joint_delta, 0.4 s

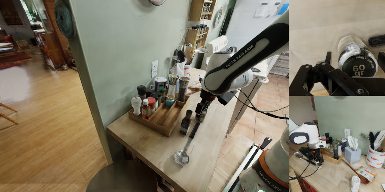R joints -11 -14 -5 -165 -1 152 -22, 337 -91 54, 0 -1 -100, -12 99 -1, 80. Camera 105 481 533, 67 -48 -57, -58 -81 0

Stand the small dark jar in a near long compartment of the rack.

R501500497503504498494500
